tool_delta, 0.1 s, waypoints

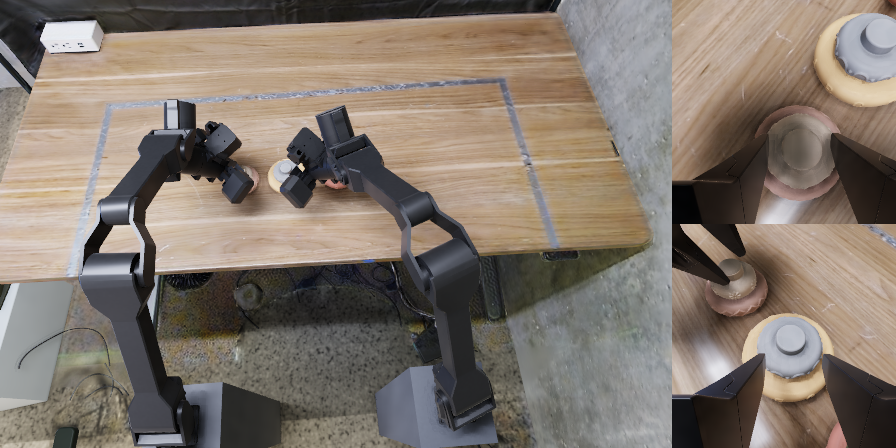R -89 774 502, -62 68 40, 53 -1 85, 37. L -226 797 511, 41 83 38, 68 1 -74, 40. Camera 848, -1 90 43, 100 1 0

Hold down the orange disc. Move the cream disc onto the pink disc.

R505502498504498496499 L499500499499500500497
